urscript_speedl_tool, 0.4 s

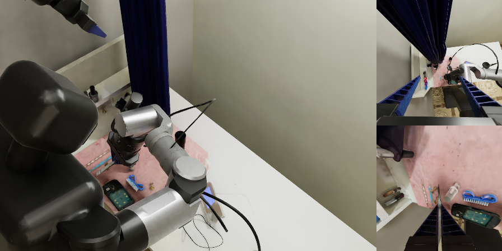R -234 1152 809, -34 92 22, 60 39 -70, 7. L -235 669 885, 47 81 35, 59 0 -81, 103. Camera 1208, 0 77 64, 100 0 0

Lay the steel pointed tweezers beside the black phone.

speedl(in_tool([-0.008, 0.023, 0.039, -0.04, -0.05, -0.12]), a=5) # right
rq_move(255) # right
speedl(in_tool([0.000, 0.000, 0.000, 0.00, 0.00, 0.00]), a=5) # left
rq_move(0) # left
